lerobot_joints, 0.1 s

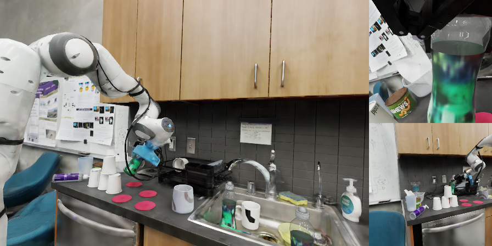R joints -32 12 26 -118 75 130 -81, 664 70 320, 46 74 -50, 51 -68 -53, 69. Camera -163 -563 499, 91 41 0, 41 -91 4
{"j1.pos": -32.4, "j2.pos": 11.9, "j3.pos": 26.2, "j4.pos": -118.1, "j5.pos": 74.9, "j6.pos": 129.9, "j7.pos": -80.7, "grip.pos": 78}

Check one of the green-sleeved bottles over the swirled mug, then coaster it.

{"j1.pos": -27.8, "j2.pos": 10.5, "j3.pos": 28.2, "j4.pos": -118.3, "j5.pos": 70.6, "j6.pos": 140.2, "j7.pos": -86.6, "grip.pos": 34}
